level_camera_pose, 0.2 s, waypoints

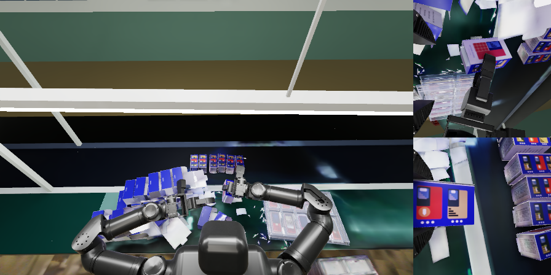R 141 1064 570, -15 90 42, 97 23 -13, 59. L 19 959 443, 78 53 34, 60 -79 -14, 74. Camera 1177, 0 72 70, 100 0 0
R535766393485590542597523487059 L505740361578553534560421486074

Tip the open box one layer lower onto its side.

R527778393500588547599505490053 L488744357577555533564431466073
